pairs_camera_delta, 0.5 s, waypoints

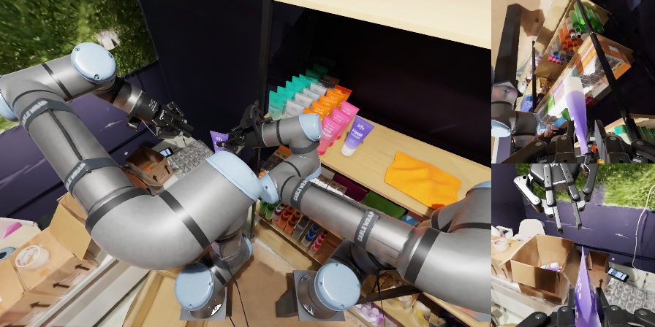R -83 -76 705, -87 8 49, 26 -77 58, 25. L -191 -107 682, 73 40 55, 14 -88 46, 26. Camera 1097, 0 -62 -78

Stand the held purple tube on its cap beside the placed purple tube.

R: position x=+178 y=+3 z=-85 rotation rx=-1.3 ry=+6.2 rz=+8.0 grip=-25 | L: position x=-60 y=-13 z=-18 rotation rx=-0.1 ry=+0.1 rz=+0.0 grip=-1
